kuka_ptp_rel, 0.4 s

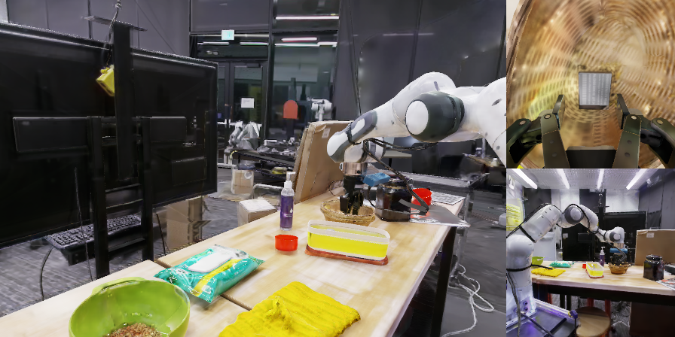R joints -22 46 -8 -74 8 117 -42, 659 -336 42, -2 1 -100, 16 -99 -1, 59. Camera -21 611 420, 80 -58 -18, -58 -81 3

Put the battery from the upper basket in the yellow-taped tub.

PTP_REL {A1 -0.04, A2 0.56, A3 0.04, A4 -0.10, A5 0.07, A6 0.66, A7 -0.07}
GRIP(59.6)
